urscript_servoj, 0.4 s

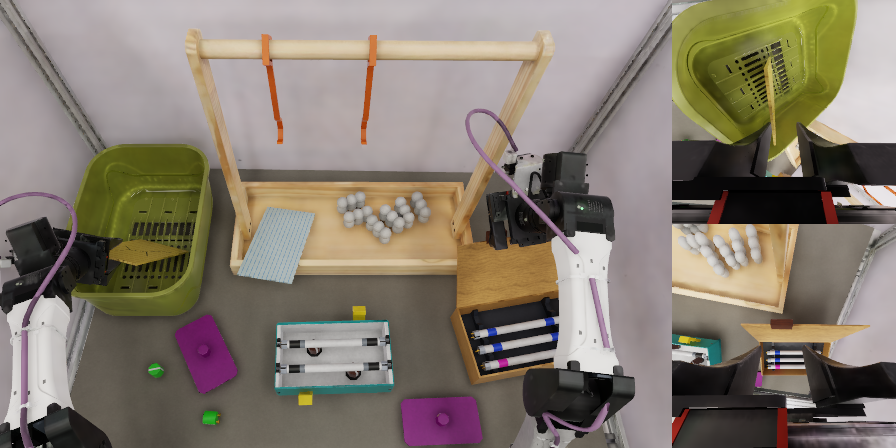R joints -6 114 128 -74 -8 -15, 447 -338 253, 50 9 -86, 19 -98 0, 67. L joints 24 93 83 -36 11 -62, 423 429 217, 68 11 -73, 73 -19 65, 40. Camera 4 -2 1050, 50 0 -86, 1 -100 1
servoj([-0.1015, 1.9820, 2.2390, -1.2902, -0.1422, -0.2664]) # right
rq_move(60) # right
servoj([0.4246, 1.6163, 1.4400, -0.6364, 0.1858, -1.0742]) # left
rq_move(139) # left

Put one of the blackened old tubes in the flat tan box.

servoj([-0.0310, 1.8682, 2.0683, -1.1972, -0.0800, -0.3245]) # right
rq_move(57) # right
servoj([0.4372, 1.5595, 1.4939, -0.8334, 0.1964, -1.0548]) # left
rq_move(140) # left
